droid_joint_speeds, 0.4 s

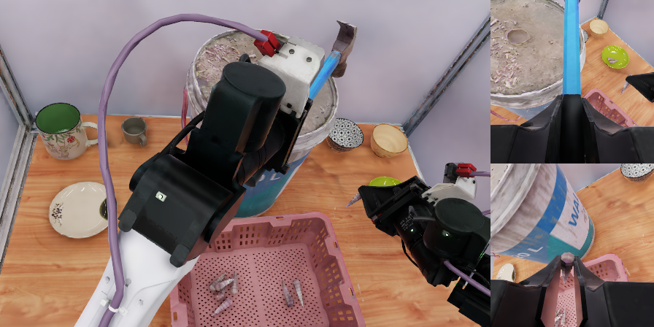R joints 38 61 64 -21 35 43, 319 -159 325, 96 1 -27, -13 -85 -51, 14. L joints -37 95 130 -51 3 -3, 336 37 474, 73 -62 -28, -63 -77 8, 21. Camera 6 193 867, 56 -19 -81, -10 -98 16

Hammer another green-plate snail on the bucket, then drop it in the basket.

[0.21, -0.07, -0.36, -0.20, -0.32, -0.60, 1.00, 0.00, 0.00, 0.00, 0.00, 0.00, 0.00, 1.00]
